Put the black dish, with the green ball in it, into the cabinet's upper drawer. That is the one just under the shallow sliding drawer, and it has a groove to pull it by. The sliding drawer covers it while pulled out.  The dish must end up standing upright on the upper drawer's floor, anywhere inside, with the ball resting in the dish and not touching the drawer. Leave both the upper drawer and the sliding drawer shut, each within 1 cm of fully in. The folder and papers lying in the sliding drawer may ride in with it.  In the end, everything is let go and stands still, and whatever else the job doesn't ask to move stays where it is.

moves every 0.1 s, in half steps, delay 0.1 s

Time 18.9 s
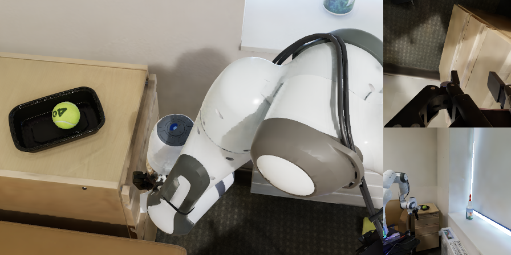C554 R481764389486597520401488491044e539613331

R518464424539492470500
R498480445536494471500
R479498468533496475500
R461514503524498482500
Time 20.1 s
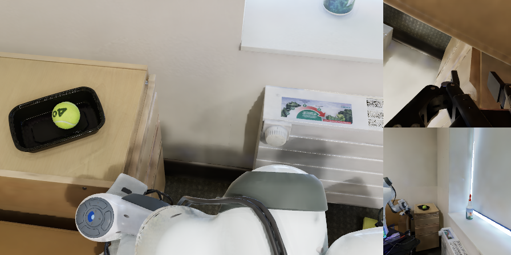C554 R465771375505590543404516476044e525632295

R499490525504506501500
R503486524504508501500
R503484524504508501500
R504486522504506501500
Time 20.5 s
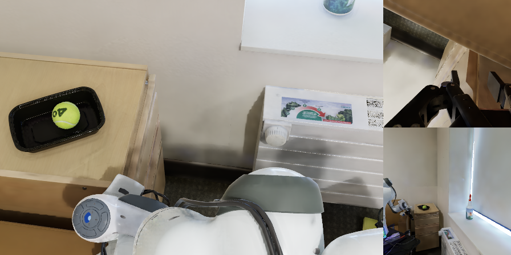C554 R463772376505590543404516477044e524634295

R504490514
R503496505
hold
R500498494
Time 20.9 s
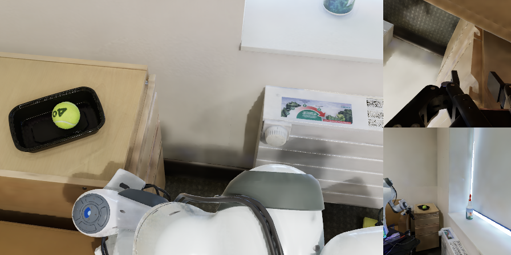C554 R464771379506589545403516480044e524634296

R500498494
R500498494
R502498494
R502498494
R502498494
R502498494
R501498496
R503498497
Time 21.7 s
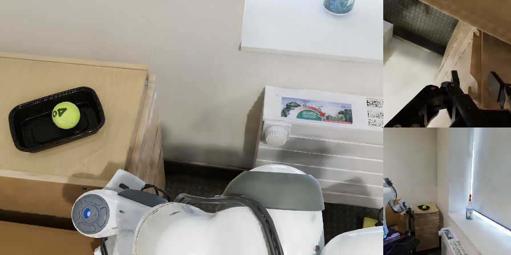C554 R463771379505589545403516479044e525634296

hold
R504500499
R504500499
hold
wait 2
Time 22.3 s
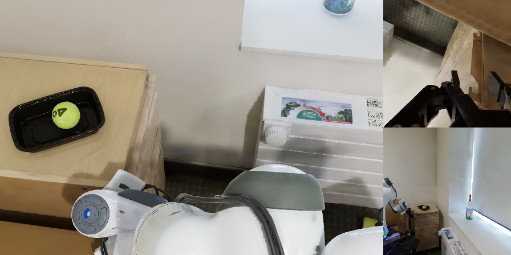C554 R464770379506589545403516480044e525633296

hold
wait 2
R494502505499498502474
R491506508499498502474
R491506514499498502477
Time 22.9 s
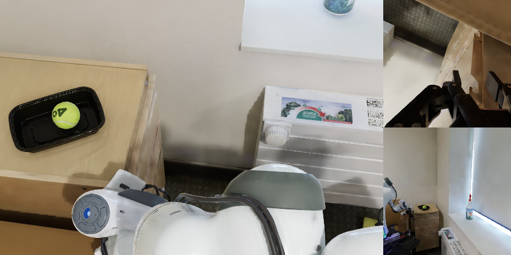C554 R464770379506589544403516480036e525633296

R492506520499498502487
R492506525
R494508527
R491508529
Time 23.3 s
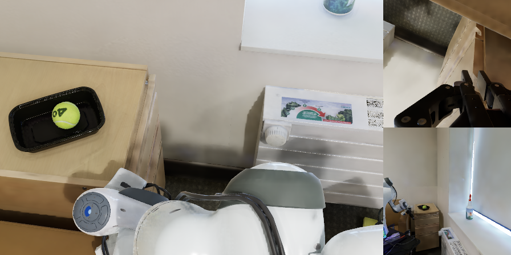C554 R465770380506589544403516480018e525633297

R489510528
R488510526
R488510526
R488510526
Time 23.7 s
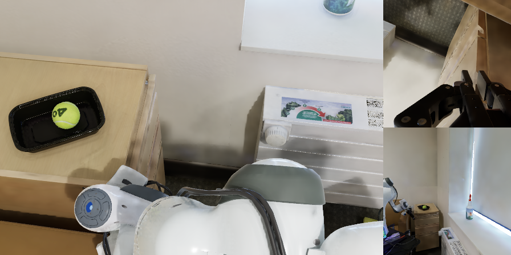C554 R465770381506590544403516481018e525633298

R488508526
R490508526
R490508526
R490508526
R490508526
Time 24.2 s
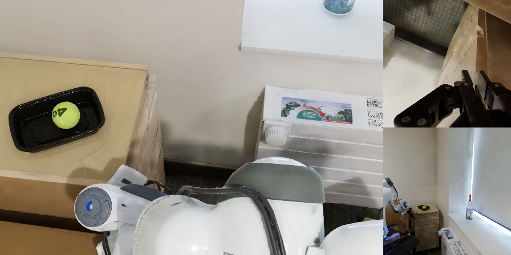C554 R465771381506590544403516480018e525633299

R490508524
R492506518
R492504518
R493504517
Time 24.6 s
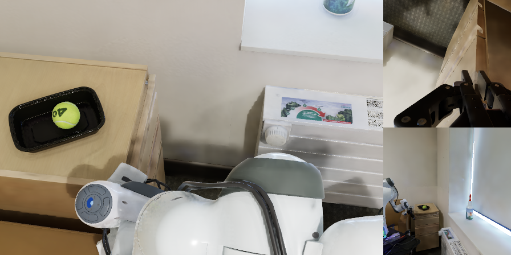C554 R465771382506590543403516479018e525634300

R493502517
R491500516
R491498514
R493498515504498501482
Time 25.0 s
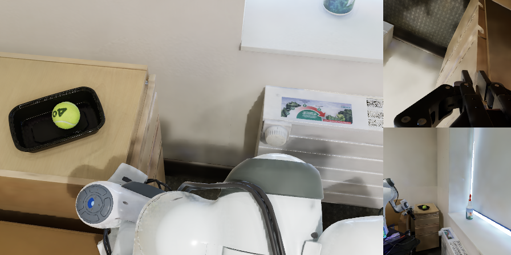C554 R465772383506590543404516479018e524634300

R494500513504498501482
R508498513504500501485
R526498512504500501494
R549498511504500501494
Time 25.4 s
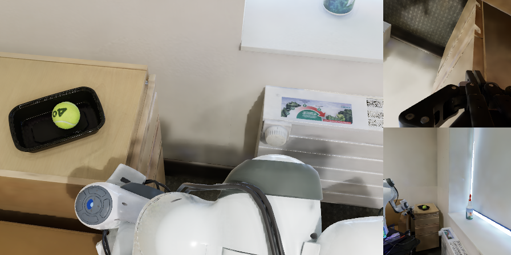C554 R463772382505590543404515478007e524635300

R571498508504500499493
R606496504
R639496499502504494493
R663496496500504492493
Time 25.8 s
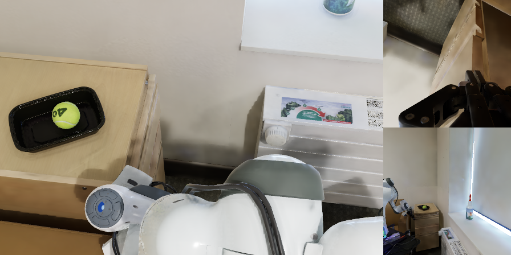C554 R466772382501590544403512477007e525633299

R678496493500506492493
R685496493499506491493
R689496492499506489493
R689496492499506489493
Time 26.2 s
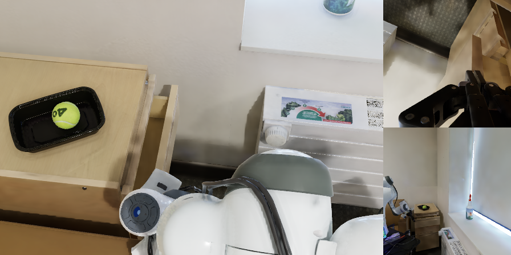C554 R482772380500590545403511476007e526628298

R689496492499506489493
R687496491501506490493
R685498491499506489493
R683498492499506491493
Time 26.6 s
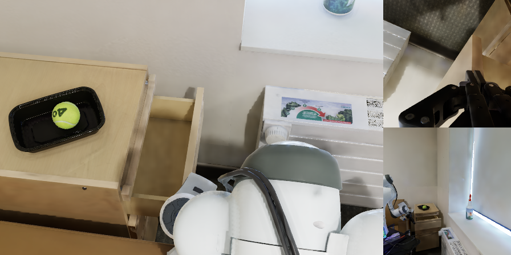C554 R500772378500589545404512477007e527624298

R681498492499506491493
R668498494499506491493
R657498495499506491493
R633496498499506491493
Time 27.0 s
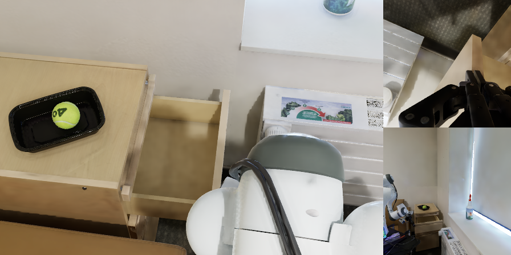C554 R518772376500589545404512476007e527622300

R613496500499506491493
R589496503499506491493
R574498504499506491493
R559496506499504491493
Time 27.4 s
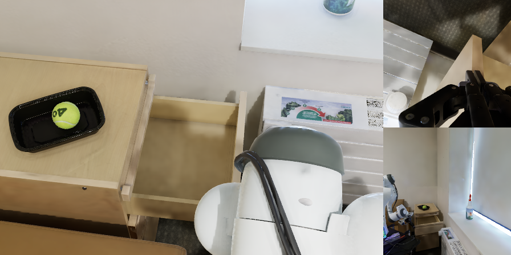C554 R529772374501589545403512477007e527622302

R550496507500504494493
R546496508500504494493
R544496507500504494494
R544496507500504494493
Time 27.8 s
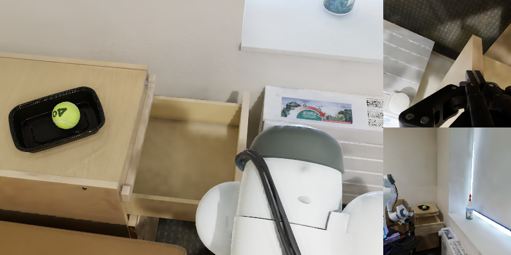C554 R530772374501589545403513477007e527622302

R542496507500504494493
R542496507500504494494
R541496509500504494493
R521502500500504494514
R498506493500504494506
R495502475500504494505
R486496458499504496500
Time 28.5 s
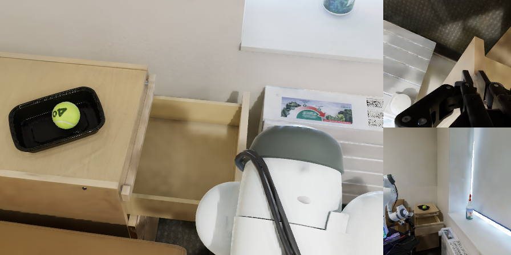C554 R531773374502590544404514477014e527622302

R481464452494516500531
R483432448486526506531
R477394466476542511527
R479364479466552516518
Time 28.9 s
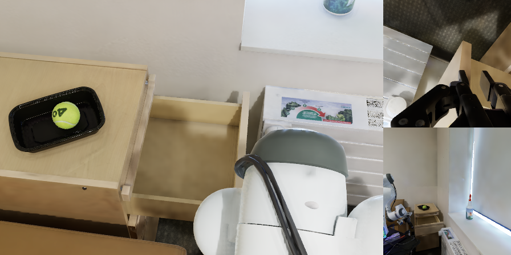C554 R526771370503591542403512480030e529618301

R474350496462560522508
R467346504459562525500
R445358514463562526500
R425374518467562525500
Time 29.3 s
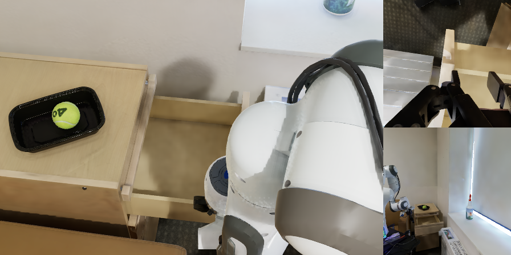C554 R519753374502596528400500506043e542596311

R399392527471564525500
R382410530476566524500
R370426535478568523500
R364436539478566523500
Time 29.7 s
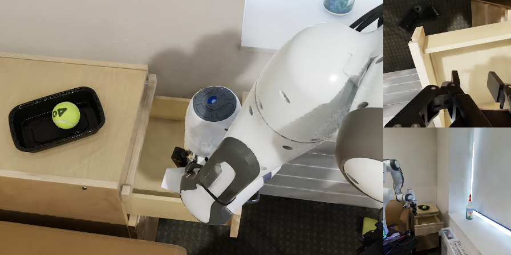C554 R504735384494598518407488535043e554585317

R354452538480564523500
R347464540483562522500
R338486535487556521500
R329504530489552522500
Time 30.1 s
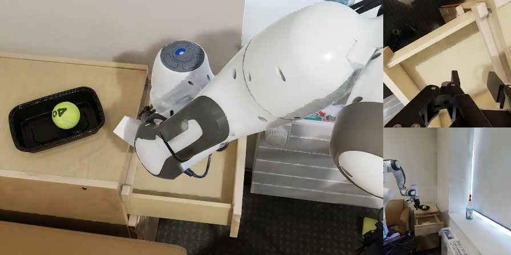C554 R483723395485598516423479560043e553587319

R320520525492548520500
R315528522493546521500
R313532521494544519500
R309532520496544520500
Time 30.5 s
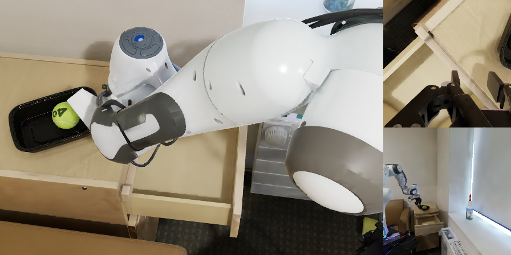C554 R459720403477595520441470575043e545597321

R321530515496540520500
R333530513497536518500
R381528498496526511500
R424526487494516505500
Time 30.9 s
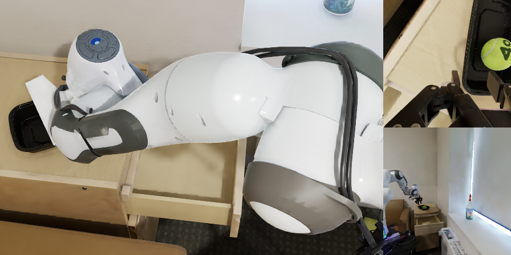C554 R437721409471592525458464583043e536611324

R457524476494510500500
R474518469492508500500
R481514467492506500500
R484512464492506500500
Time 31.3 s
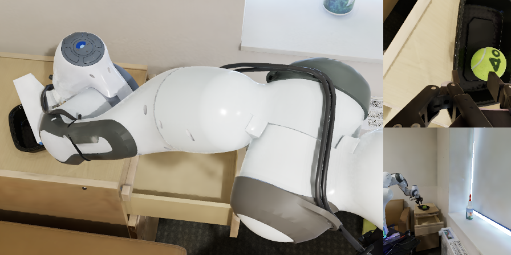C554 R431722411470592527462463585043e533619324

R487512467494504498500
R493510477
R498506487
R503504499
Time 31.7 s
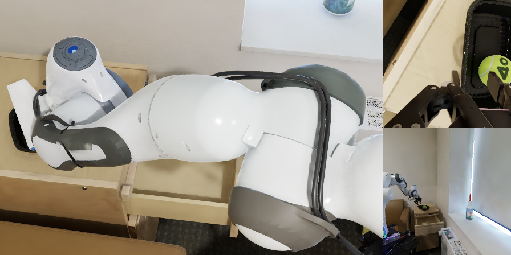C554 R429724407471592525463465586043e532620323

R505500506
R505498506
R503498503
hold
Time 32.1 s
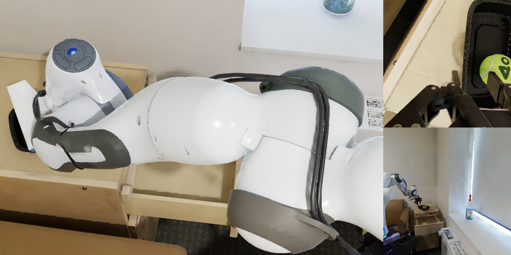C554 R429724407472593525463465586043e532620322

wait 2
R508512507
R516524516
R511538518
R501548517
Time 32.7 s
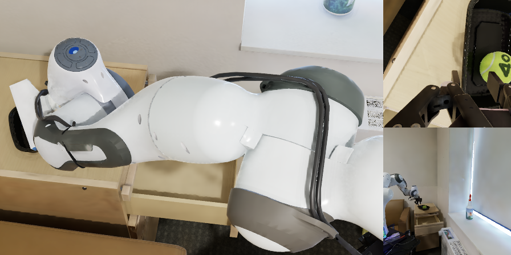C554 R430725408472593525464466587043e532621323

R487550515
R477550514
R472548514503496505500
R472546514
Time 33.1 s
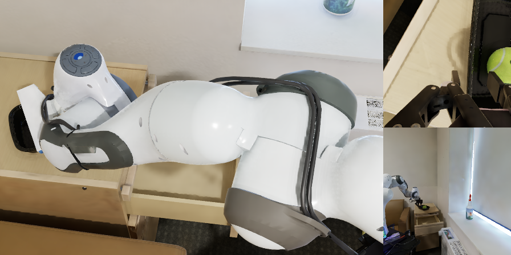C554 R431732410474593524464467587043e531625325

R472542516
R472538516
R474532515
R476528511
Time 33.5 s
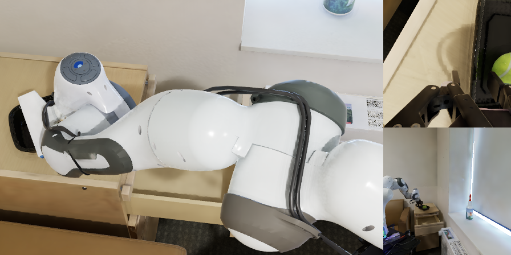C554 R430738412473593525463466587043e531632327

R479524508
R481518507
R484514505
R486512504
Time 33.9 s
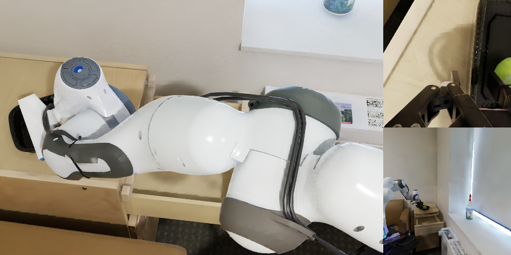C554 R428741413472593525463466586043e530636329

R487508502499500502491
R489506501499500502491
R490504499499500502494
R492504500
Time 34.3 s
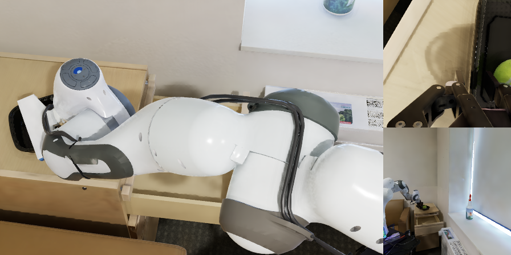C554 R427742413472593525463465586034e530638329

R494504500
R496504501
hold
hold
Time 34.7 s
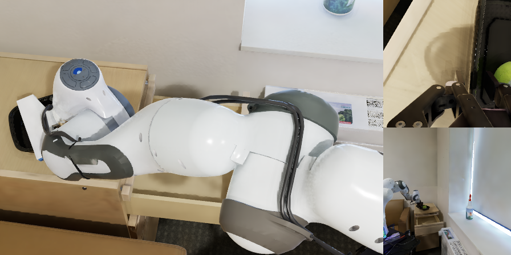C554 R426743413471592525464465586034e531639330

hold
hold
R501500498500500500466
R503500499500500500466
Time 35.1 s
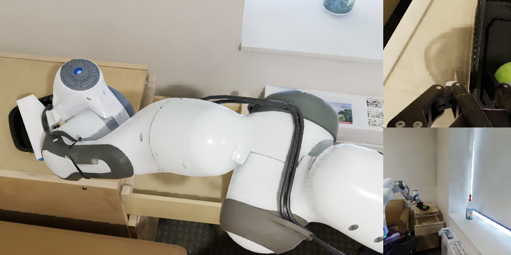C554 R426743413471592525464465587032e531639330

R503500499500500500469
R502498501500500500479
R502498501500500500489
R502498501501500498490
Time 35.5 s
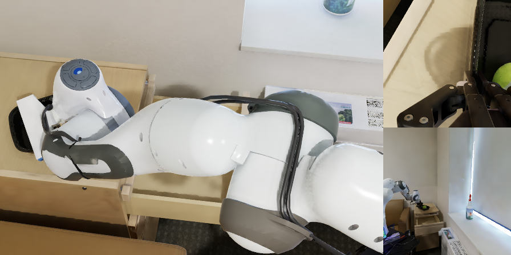C554 R426743413471592525464465587011e531639330

R502498501501500498490
hold
hold
hold
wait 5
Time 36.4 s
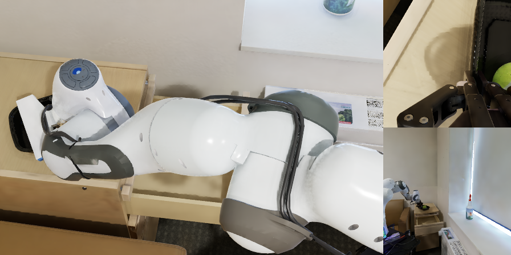C554 R426743413471593525464466587011e531639330

R510486495
R516474490
R533448483
R548424475500498500490
R588422479502482501490
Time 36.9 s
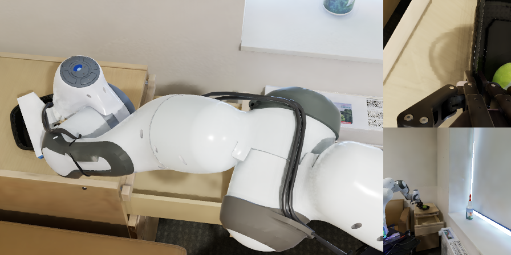C554 R428740413472593525465466587011e531635330

R624428486502466501490
R663454496501452503490
R683472505499442504490
R692480510499438504490
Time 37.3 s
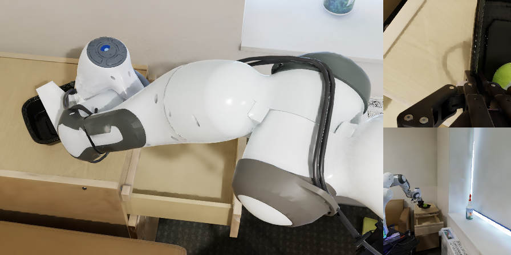C554 R442733415469593521452466581011e537619332

R693480512501436503490
R687478512503434503490
R683478511505434506490
R679482510505434506490
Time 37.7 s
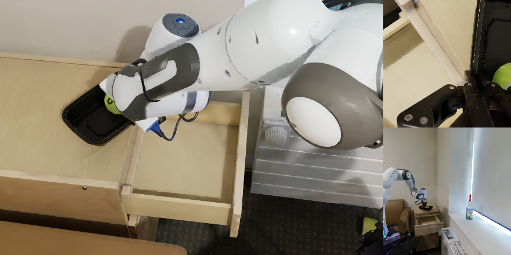C554 R469732421465593508429468563011e553605345

R679486510503436505490
R677490511501436503490
R672492512501436503490
R654520510503442503490
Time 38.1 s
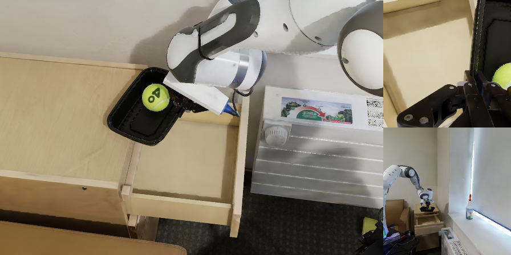C554 R496732426463593496414467538011e570598354

R636546507503448503490
R594584500503462503490
R560612496504474501490
R527632494504484501490
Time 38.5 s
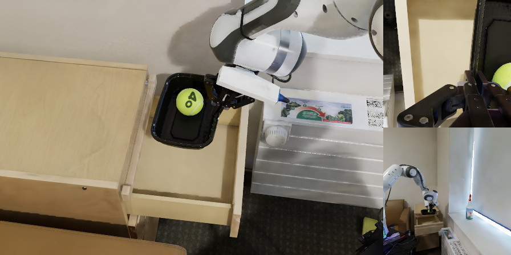C554 R516737428464592487408466517011e579599359

R507642498506490502490
R495644509508496502490
R491642516508498502490
R471628525507500504490
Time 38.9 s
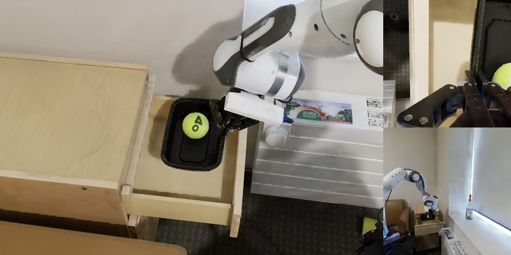C554 R519756425465592484407467513011e579609366

R453614529507500504490
R433598534510500503490
R420588534510498501490
R415584532511500499490
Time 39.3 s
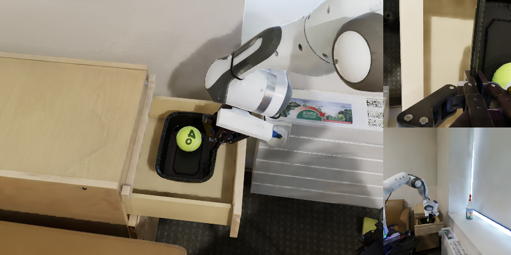C554 R513770426463592483407465513011e575623370

R413584529509502499490
R435586528507502498490
R456586526507502498490
R482580524506502495490
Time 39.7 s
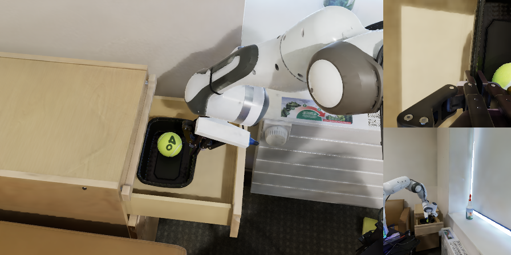C554 R501779427462591485407464511011e569635370

R496572520505504497490
R503552518505502497490
R504534514
R503522511
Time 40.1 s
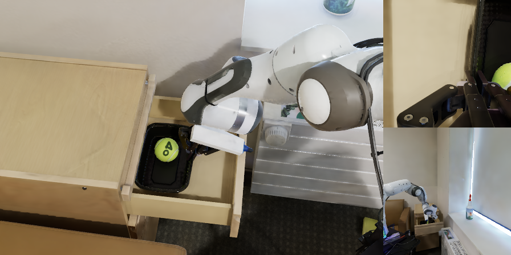C554 R499787428462591485408464511011e568643370

R503514509
R505516506
R505516504
R506516502
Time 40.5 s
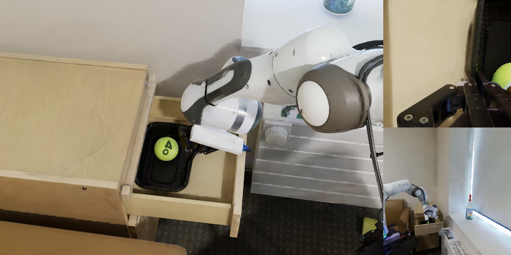C554 R499787429462591486408464511010e567645370

R503512503
R504512501
R504512501
R506512502
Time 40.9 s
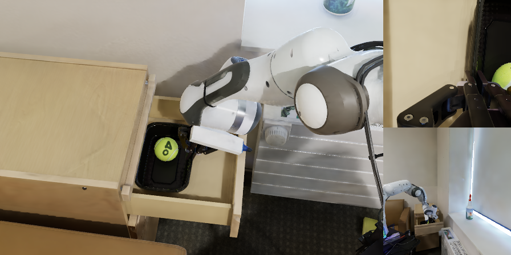C554 R499788430463592486407464510010e567645370

R506512502
R504510501501502498527
R506508502501502498527
R508494500501502498526
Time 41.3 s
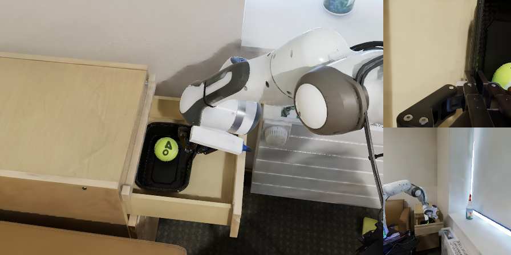C554 R499788430463592486407464510016e567645369

R506476500501502498517
R511444499500502500507
R516416497
R532378491
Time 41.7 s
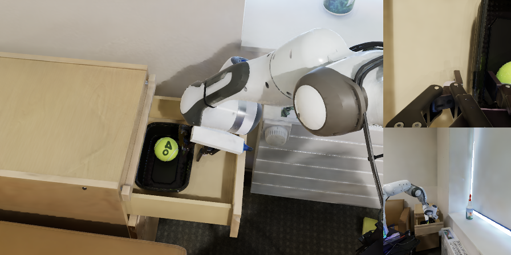C554 R500787431464592487407465510038e567644369

R547350483
R571326474497504501500
R590314465
R633346451503504505500
